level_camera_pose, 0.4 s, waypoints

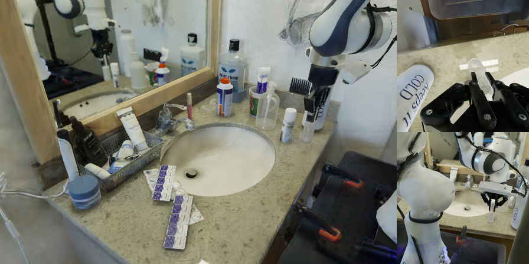R 358 383 735, 0 100 -1, -71 -1 -71, 21. Camera 498, 0 51 86, 100 0 0
R590596434500600499429499429021

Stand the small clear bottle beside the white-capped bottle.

R590597437501600500429500429000
